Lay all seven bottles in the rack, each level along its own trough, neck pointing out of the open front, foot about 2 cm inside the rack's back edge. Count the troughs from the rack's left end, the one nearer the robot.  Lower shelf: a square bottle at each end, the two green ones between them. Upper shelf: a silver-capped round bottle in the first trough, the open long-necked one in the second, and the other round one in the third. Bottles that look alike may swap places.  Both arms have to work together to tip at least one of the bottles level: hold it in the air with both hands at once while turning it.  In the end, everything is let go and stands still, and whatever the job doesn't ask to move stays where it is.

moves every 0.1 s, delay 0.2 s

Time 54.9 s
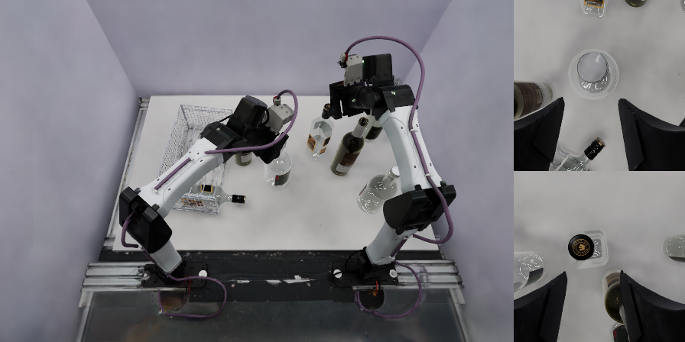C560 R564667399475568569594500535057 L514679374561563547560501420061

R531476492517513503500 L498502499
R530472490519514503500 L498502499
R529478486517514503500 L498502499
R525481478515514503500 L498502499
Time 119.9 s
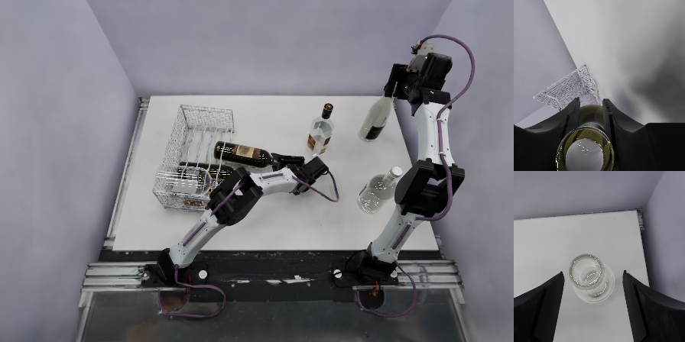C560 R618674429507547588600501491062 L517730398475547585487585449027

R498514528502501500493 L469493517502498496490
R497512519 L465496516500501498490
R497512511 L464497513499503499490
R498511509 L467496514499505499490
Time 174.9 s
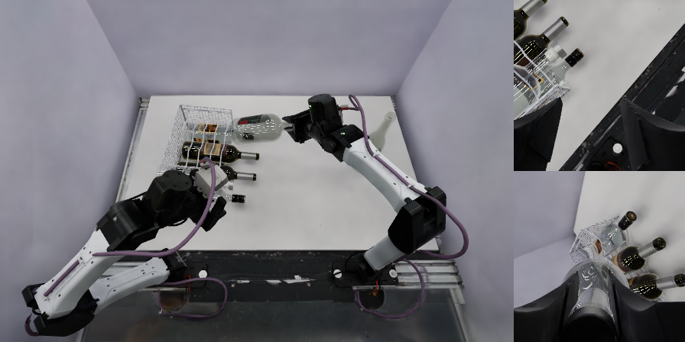C560 R525678395472558576527581448030 L475673326561557555566502425066

R479431515519500522490
R469428518520498526490
R471429518519499525490
R472430517519499524490
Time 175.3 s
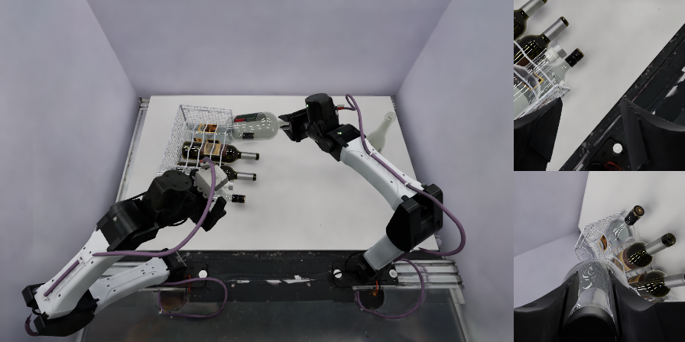C560 R522677396469556577524583449030 L475673326561557555566502425066

R478430513519499523490
R484429512519499521490
R486429512519500521490
R472426515519498526490
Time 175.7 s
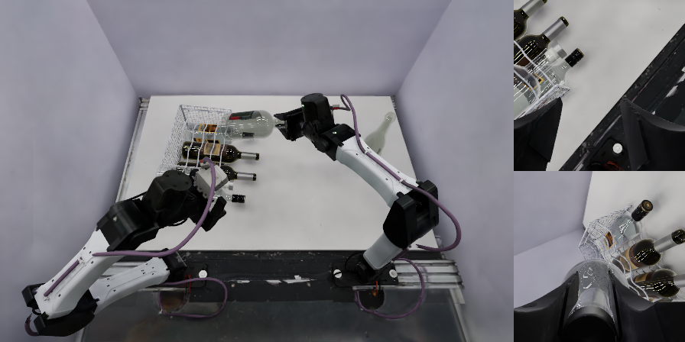C560 R518677397466555577522584450030 L475673326561557555566502425066

R473428515519498525490
R465431517519497526490
R458439518518496527490
R451446520517495528490
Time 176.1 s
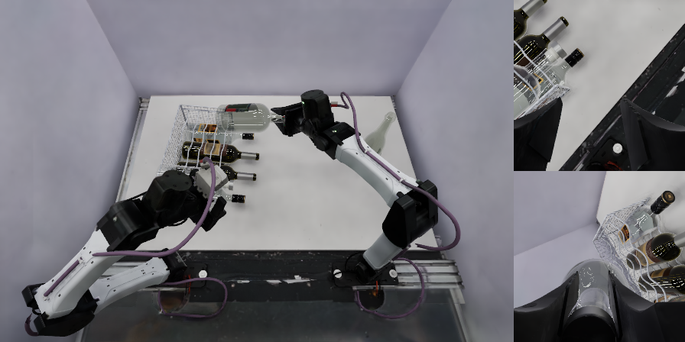C560 R514670399461547579514588454030 L475673326561557555566502425066

R452450519516496528490
R452447518517496530490
R453439517518496532490
R466435514518498529490
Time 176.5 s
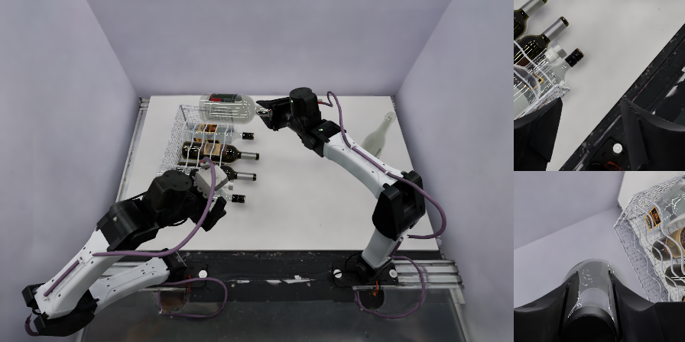C560 R502668403452539579503590457030 L475673326561557555566502425066

R472429512519499529490
R472436510519501528490
R465444512519502528490
R461453513518502527490
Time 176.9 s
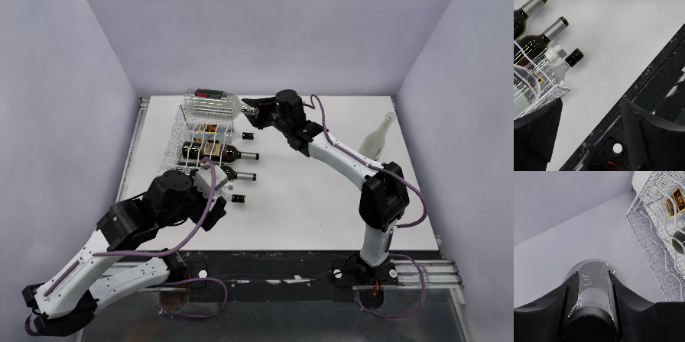C560 R491668406445531578493591459030 L475673326561557555566502425066

R465469510515504522490
R472478509513506518490
R484473508513508516490
R491473509513508516490
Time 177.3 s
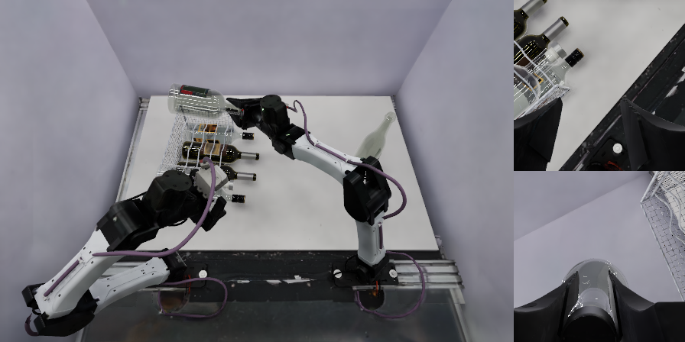C560 R478672408440522577485591462030 L475673326561557555566502425066

R494473509514507517490
R498474508514506517490
R499480506513505517490
R501488504511505515490
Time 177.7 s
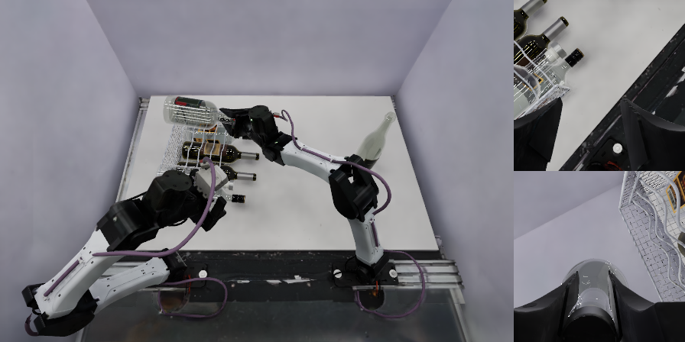C560 R472682408442525578486591461030 L475673326561557555566502425066

R501496503510504513490
R502503503507504508490
R503507503505504505490
R505509502504504501490
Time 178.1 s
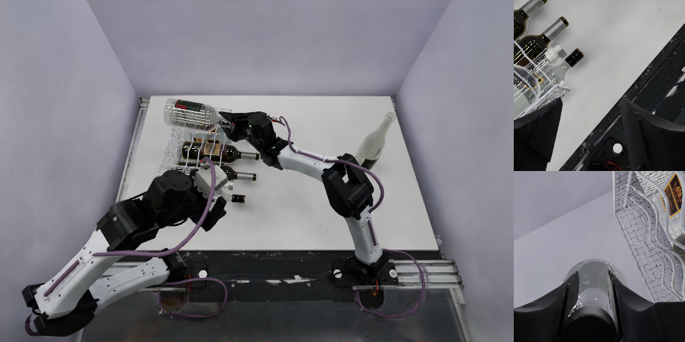C560 R471689409442523578485591462030 L475673326561557555566502425066

R505512502503503498490
R506519501502502494490
R507525500501502492490
R508530499500502491490
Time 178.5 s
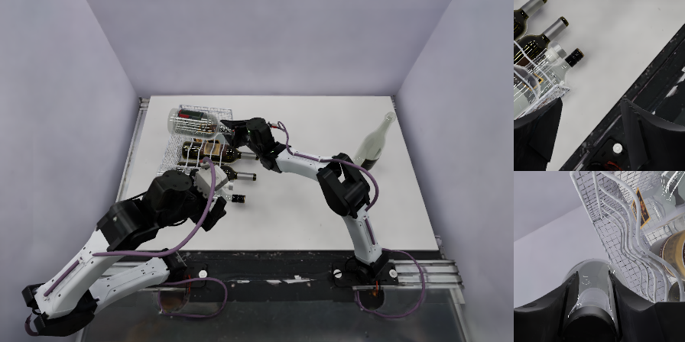C560 R472698408444530577490590457030 L475673326561557555566502425066

R507520500501502494540
R507511502503503496540
R508511503503503497538
R509517502501503494500
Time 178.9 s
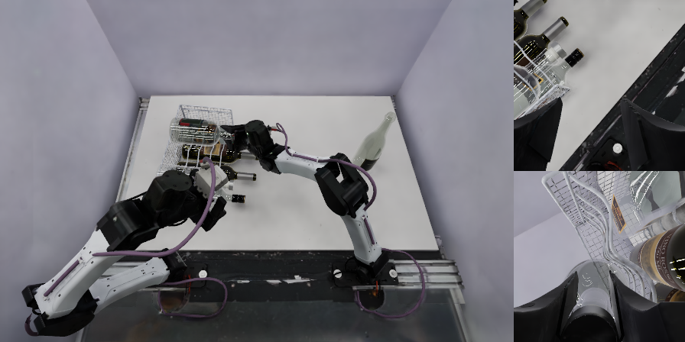C560 R471703407444534576494589455050 L475673326561557555566502425066

R510520501501503493500
R510522501500503492500
R510522501500502492500
R509522501500502492500
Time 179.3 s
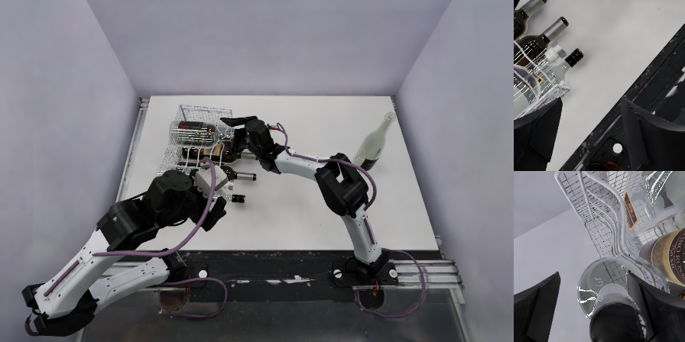C560 R471701408444531576491590457071 L475673326561557555566502425066

R513514493500502493500
R517508485499502494500
R522500476498501495500
R522482470499500497500
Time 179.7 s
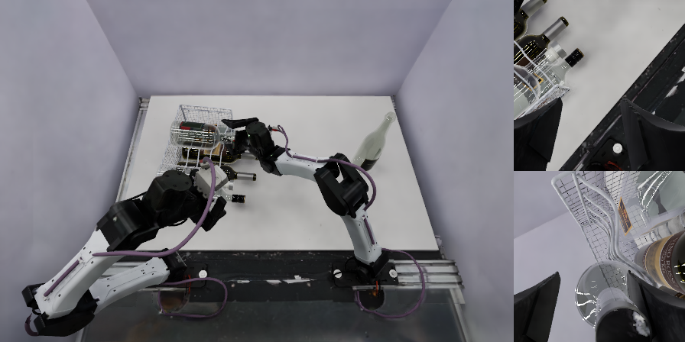C560 R473704407446532578494591458071 L475673326561557555566502425066

R521471466
R521471463
R515483467
R521488473499499494500
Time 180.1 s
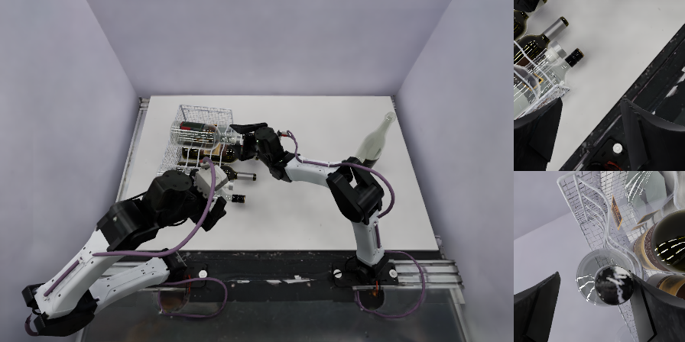C560 R481700399448533578494590458071 L475673326561557555566502425066

R529490479498499490500
R536496479497499485500
R543501485496499480500
R548508491495499476500
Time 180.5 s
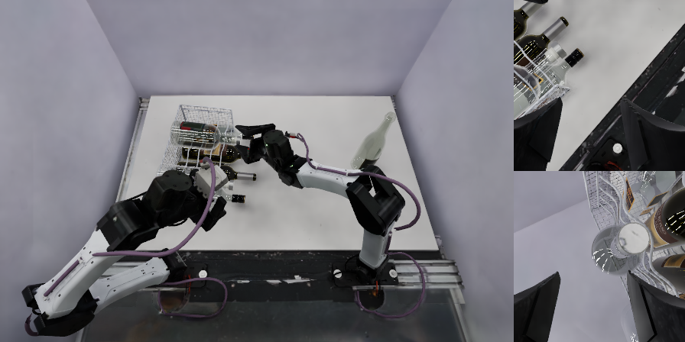C560 R486691391447531579495592461071 L475673326561557555566502425066

R547519495494499474500
R548526494492498472494
R547526489491497471494
R545524487491497472495
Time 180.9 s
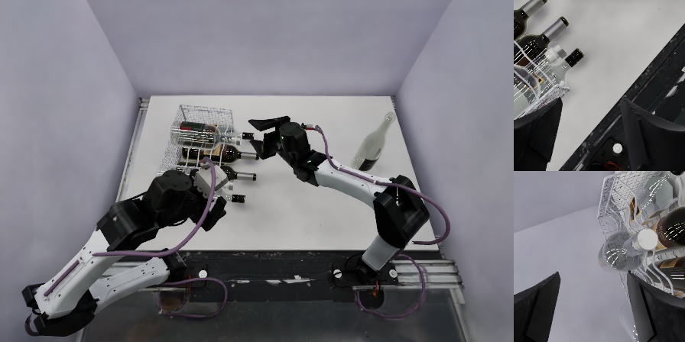C560 R499683391453533582506594465070 L475673326561557555566502425066

R547518487492497473500
R547514487492496473500
R546512488492496474500
R547509488492496474500
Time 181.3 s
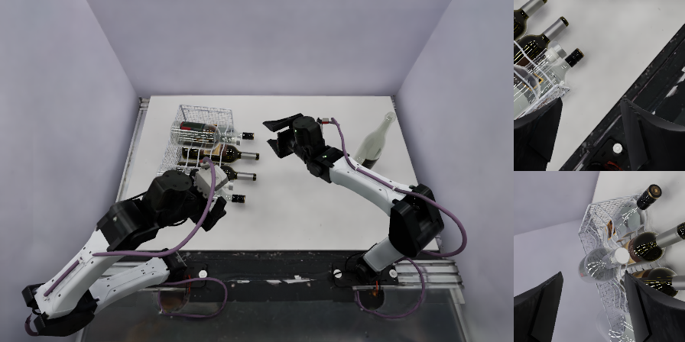C560 R512683390462543582524590464065 L475673326561557555566502425066

R547506488493496475500
R546506487493496475500
R547505486492496475500
R548504486492496475500
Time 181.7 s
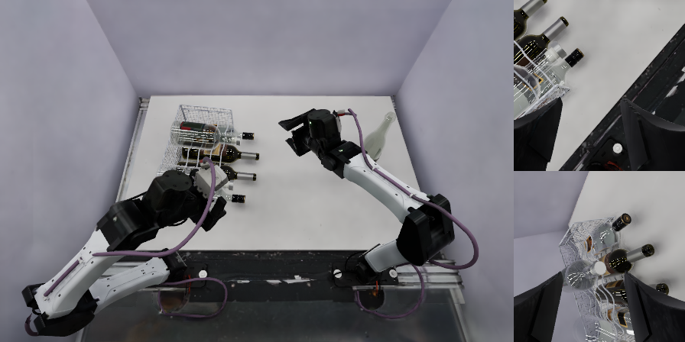C560 R526681390472550582542583463065 L475673326561557555566502425066

R548504486492497476500
R550504485492497475500
R551503484492497475500
R550502484492498476500
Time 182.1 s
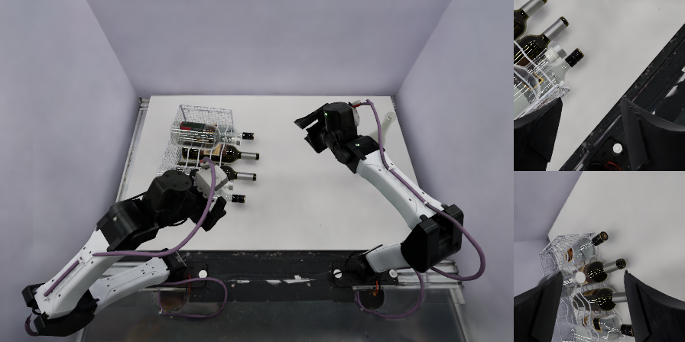C560 R539678389481555582557574464065 L475673326561557555566502425066

R551501484492498476500
R551501484491498475500
R549501484491498476500
R549500483491498476500
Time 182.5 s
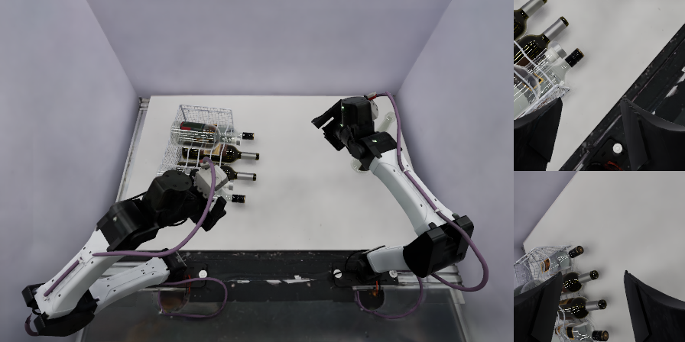C560 R553675388492557582570562463065 L475673326561557555566502425066

R550499482490498476500
R549498482490498477500
R550496483491498477500
R549497482490498477500
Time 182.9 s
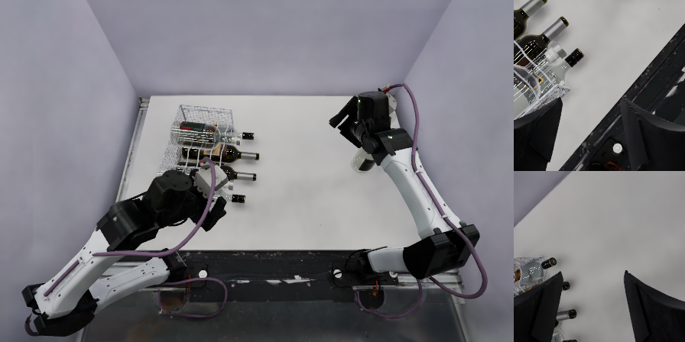C560 R567672387504558581580547462065 L475673326561557555566502425066

R547497482490498477500
R545495483490498478500
R541496484490498480500
R536497485490498482500
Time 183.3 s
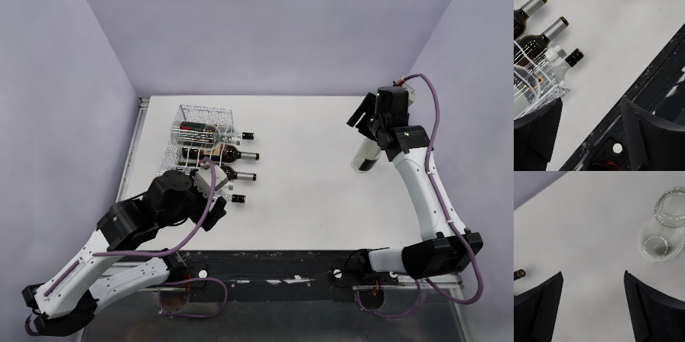C560 R581668386516558580587530461065 L475673326561557555566502425066

R530499486491498485500
R521502487491498489500
R517504489491499491500
R515503490492499492500
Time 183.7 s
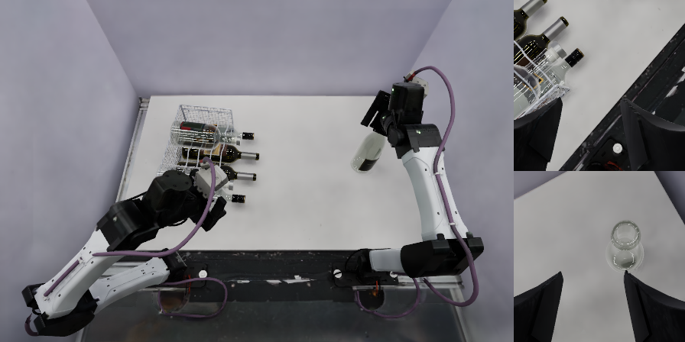C560 R591665385525556579591515461065 L475673326561557555566502425066

R514502490492500493500
R514504491492500494500
R513504492492500495500
R512505492492500495500
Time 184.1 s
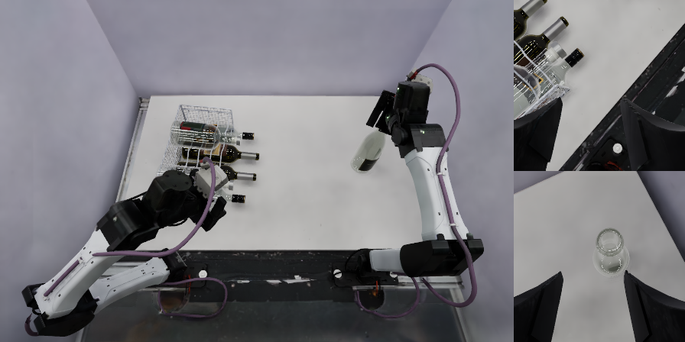C560 R595663385528554579592508461065 L475673326561557555566502425066

R512506492492500495500
R509508493491500496500
R506509493492500497500
R504509493492500498500
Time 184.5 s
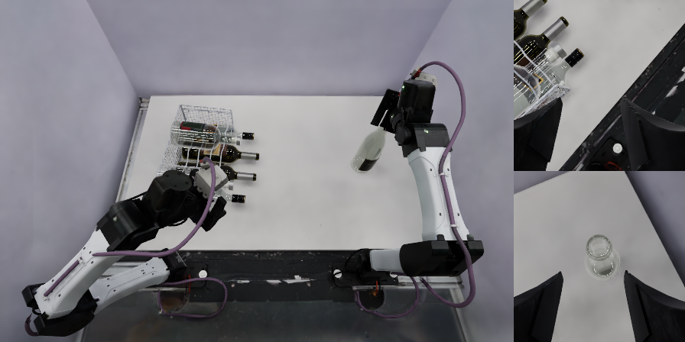C560 R598662384531553579592504461065 L475673326561557555566502425066

R503511494492500499500
R502512494492500500500
R502512494492500500500
R502511494492500500500
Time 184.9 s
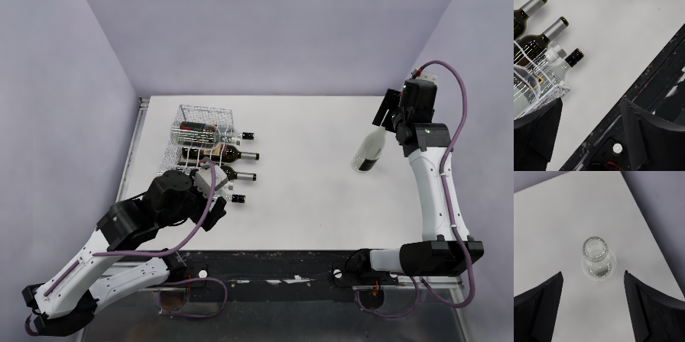C560 R599661384532553579592502461065 L475673326561557555566502425066

R501511495493500500500
R500509496495499500500
R499505497
R499502499
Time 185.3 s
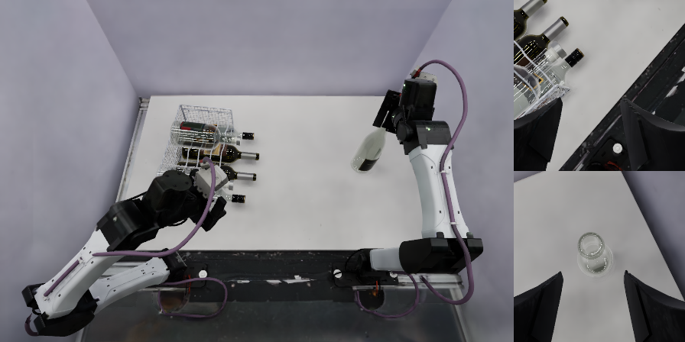C560 R600663383532557576592500461065 L475673326561557555566502425066

hold
hold
hold
R501506507
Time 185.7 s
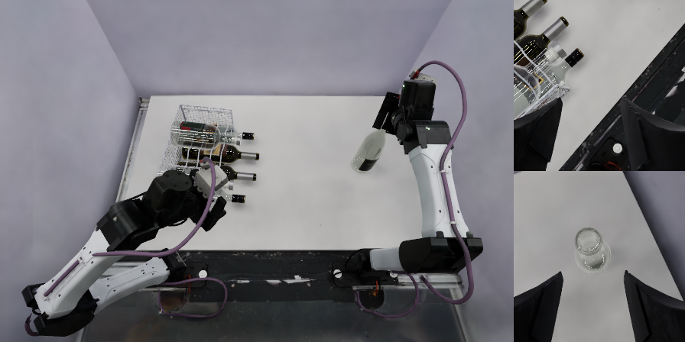C560 R600664382532558575592499461065 L475673326561557555566502425066

R503513514
R506522523
R507530530
R508533534
R507527533
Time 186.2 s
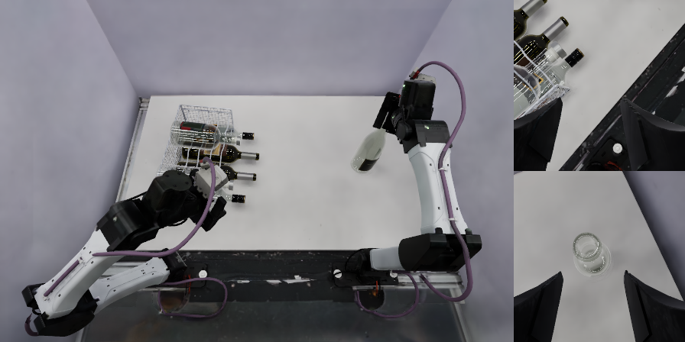C560 R601667385532559574592499461065 L475673326561557555566502425066

R505516526504499500500
R504511522504499500494
R504509519504499500494
R504511519503500500500
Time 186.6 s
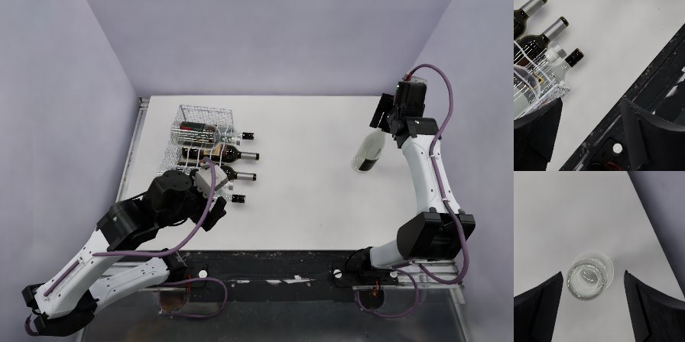C560 R604676392532560573592498461064 L475673326561557555566502425066

R503512516
R502512514502499500492
R502510512502499500492
R503509511502499500495
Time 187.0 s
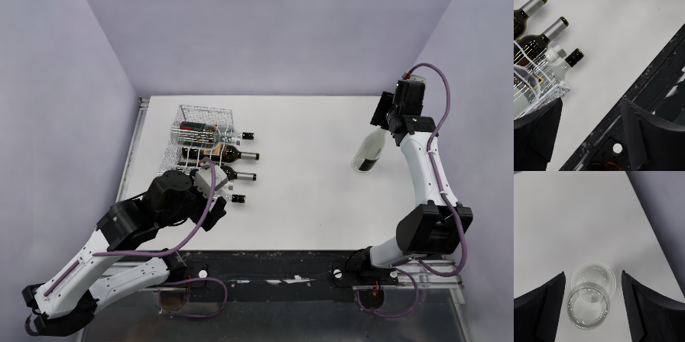C560 R605678396532559574592499461058 L475673326561557555566502425066

R503510512
R502511512
R502510510
R501508508
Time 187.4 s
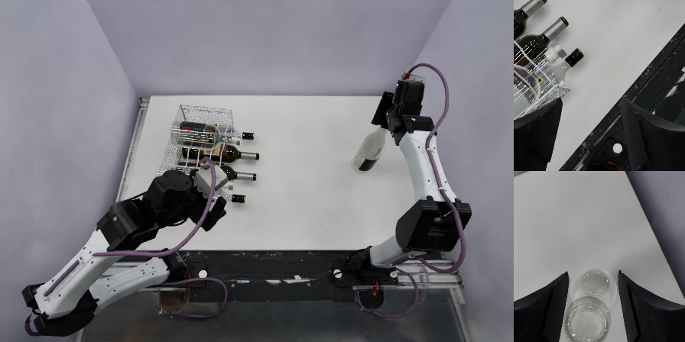C560 R606679399532559574592499461052 L475673326561557555566502425066

R500506505
R500505504
R499505504
R499506504
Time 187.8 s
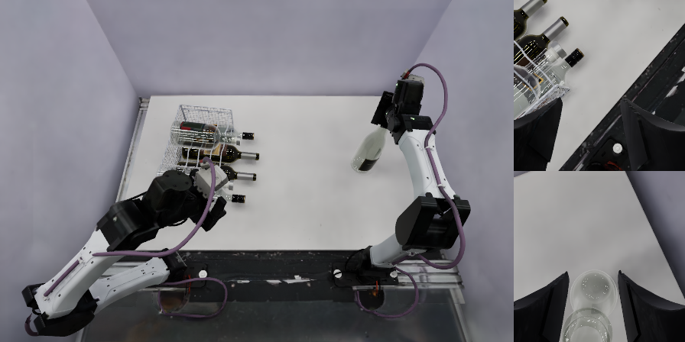C560 R606680400532558575592499461052 L475673326561557555566502425066

R500505503
R500503502
R500501502
hold
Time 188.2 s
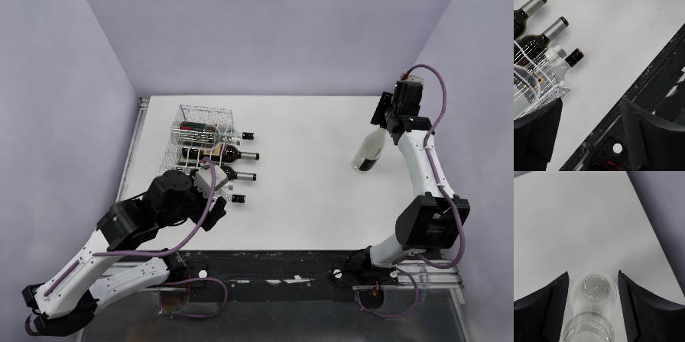C560 R606681401532558575592499462052 L475673326561557555566502425066

hold
hold
hold
R500502499
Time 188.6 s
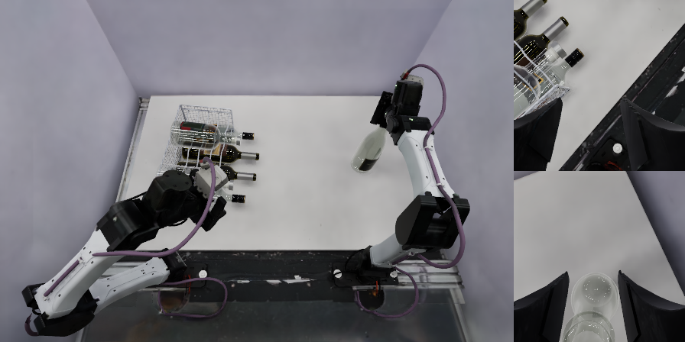C560 R606681401532557576592500462052 L475673326561557555566502425066

R500502499499501500460
R500502499499501500460
R500501499499501500460
R500501498499501500471
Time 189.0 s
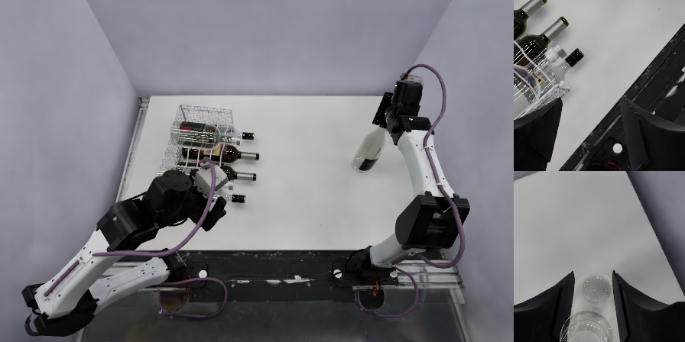C560 R606681401532557576592500462035 L475673326561557555566502425066

R500501498499501500471
R500501498499501500471
R501492501503501500490
R501482504506501499490
R501470505509501500490
R499458505511501501490
R489449501511500507490
R477440498511499514490
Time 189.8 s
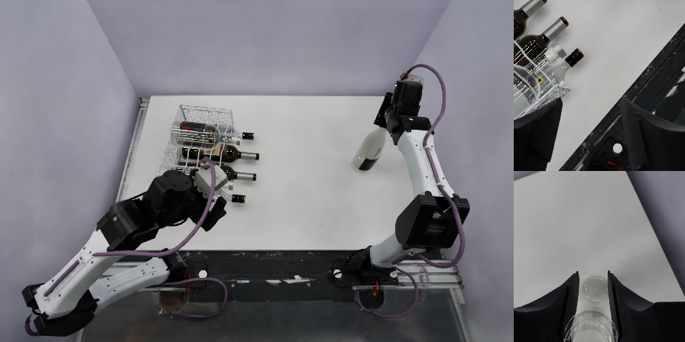C560 R606681401531557576592500462030 L475673326561557555566502425066

R464429493515498520490
R469431497518498517490
R461425495522498520490
R470430497522498515490
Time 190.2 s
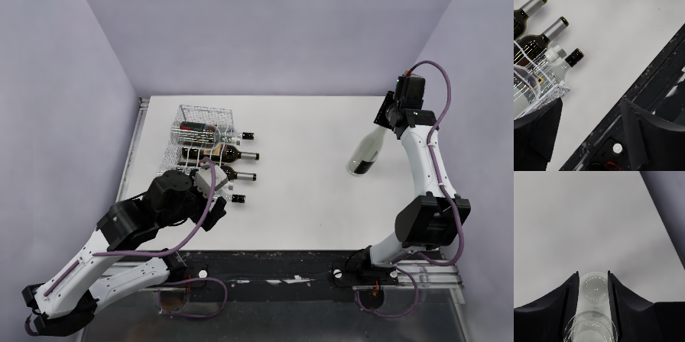C560 R603679398527564572592506460030 L475673326561557555566502425066

R478429498522499512490
R485428502523499508490
R490427504524500505490
R491428505524500504490
